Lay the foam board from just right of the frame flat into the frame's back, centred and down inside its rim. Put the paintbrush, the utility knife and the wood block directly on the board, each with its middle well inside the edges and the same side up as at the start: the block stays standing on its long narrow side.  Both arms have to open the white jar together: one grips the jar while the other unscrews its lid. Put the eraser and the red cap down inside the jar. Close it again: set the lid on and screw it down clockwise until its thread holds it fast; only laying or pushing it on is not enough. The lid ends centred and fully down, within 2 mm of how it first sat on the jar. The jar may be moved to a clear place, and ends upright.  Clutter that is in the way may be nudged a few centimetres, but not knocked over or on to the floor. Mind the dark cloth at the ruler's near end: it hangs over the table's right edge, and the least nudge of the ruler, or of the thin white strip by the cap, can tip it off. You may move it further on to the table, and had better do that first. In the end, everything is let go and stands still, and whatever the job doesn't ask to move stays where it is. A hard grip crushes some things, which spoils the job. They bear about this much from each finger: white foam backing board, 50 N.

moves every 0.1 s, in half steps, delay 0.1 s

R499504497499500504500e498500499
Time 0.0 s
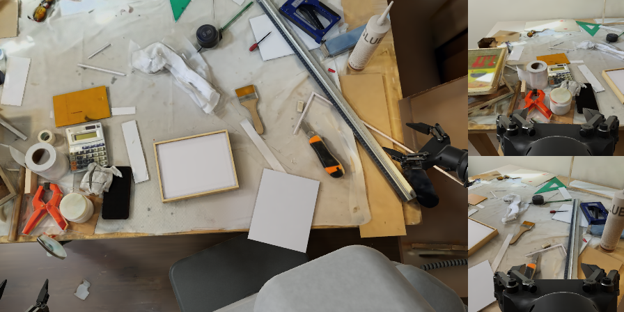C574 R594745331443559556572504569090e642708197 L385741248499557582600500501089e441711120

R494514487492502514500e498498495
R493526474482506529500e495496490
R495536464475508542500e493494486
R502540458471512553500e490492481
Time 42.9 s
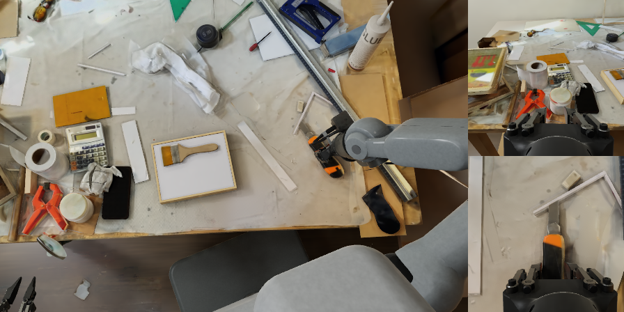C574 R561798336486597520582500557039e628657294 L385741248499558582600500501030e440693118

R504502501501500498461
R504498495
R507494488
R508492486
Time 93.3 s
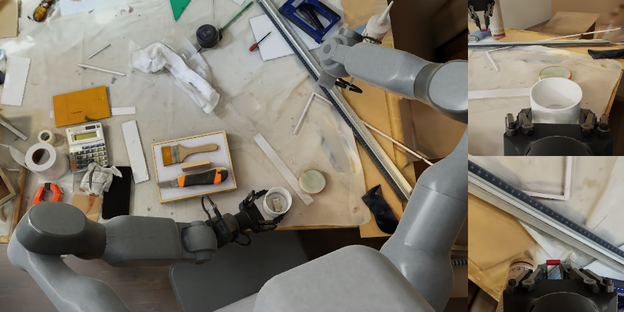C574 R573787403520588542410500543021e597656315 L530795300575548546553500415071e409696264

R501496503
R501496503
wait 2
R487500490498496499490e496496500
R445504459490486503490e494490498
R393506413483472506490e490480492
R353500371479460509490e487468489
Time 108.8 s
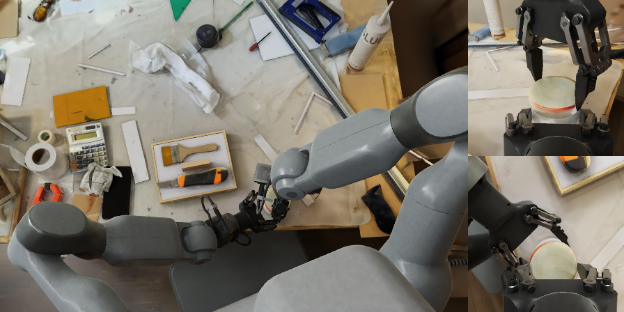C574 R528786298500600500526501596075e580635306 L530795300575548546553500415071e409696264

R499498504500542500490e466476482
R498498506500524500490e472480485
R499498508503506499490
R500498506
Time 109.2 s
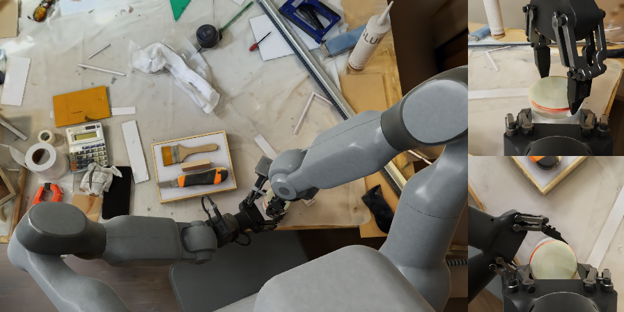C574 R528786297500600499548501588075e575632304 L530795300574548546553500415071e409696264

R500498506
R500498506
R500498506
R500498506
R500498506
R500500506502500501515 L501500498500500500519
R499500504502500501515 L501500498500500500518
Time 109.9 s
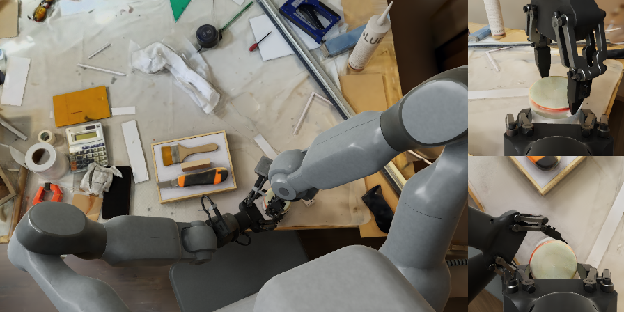C574 R528786298500600500548500588075e575631303 L530795300574548546553500415072e409696264

R499500502500500500513 L501500498500500500516
R498500493 L503492503501500498505
R500500494 L503492503
R500502494 L503494503
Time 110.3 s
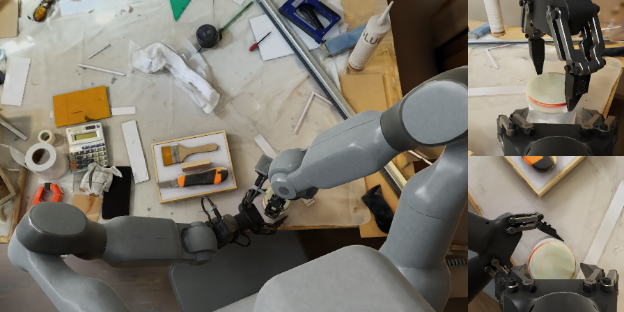C574 R528786299500600501549499587088e575631303 L530796300574549546553500415088e409696264

R500502496 L501496503
R500466496 L478460489
R501430496 L456424474
R494412509 L447410464
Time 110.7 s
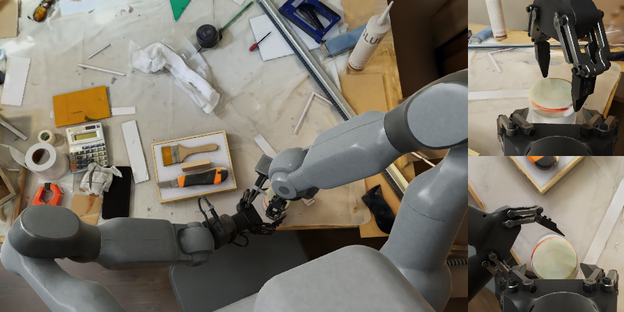C574 R528782297501600499548500588088e576628300 L527790299574548547553500415088e406692261

R492410510e517430401 L449412461
R493446508e496450429 L471448476
R503480514507500498500 L494486489
R504498501 L500504494
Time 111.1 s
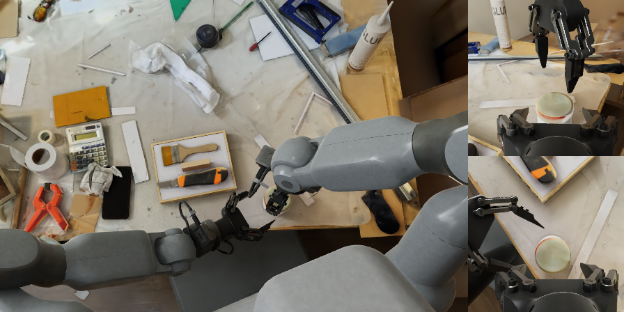C574 R527768298500600500548500587088e581619287 L519776294574548547553500415088e398679249

L499504497
L499504497
L499504497
hold
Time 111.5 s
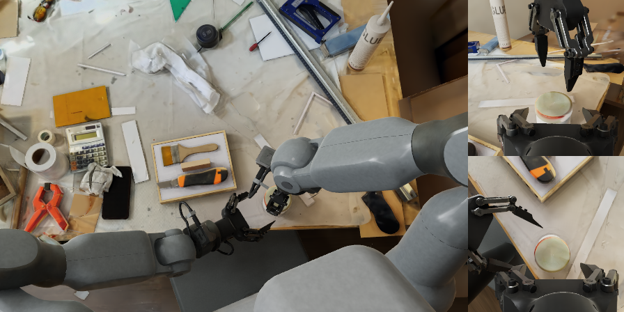C574 R527768298500600500548500587088e580618286 L519776293574548546553500415088e398679249

hold
hold
hold
hold
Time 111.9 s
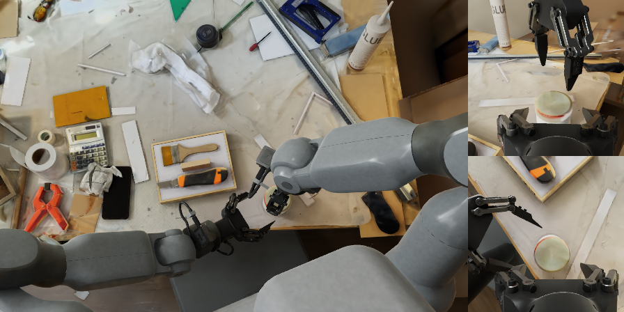C574 R527768298500600501548500587088e580618286 L519777293574548546553500415088e398679249

hold
hold
hold
hold
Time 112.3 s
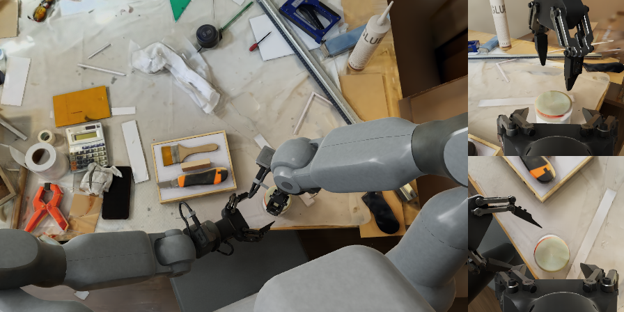C574 R527768298500600501548499587088e580618286 L519777293574548546553500415088e398679249

hold
hold
hold
hold
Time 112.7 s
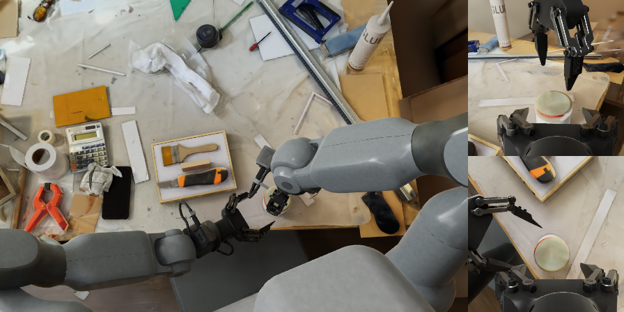C574 R527768298500600501549499587088e580618286 L519777293574548546553500415088e398679249

done
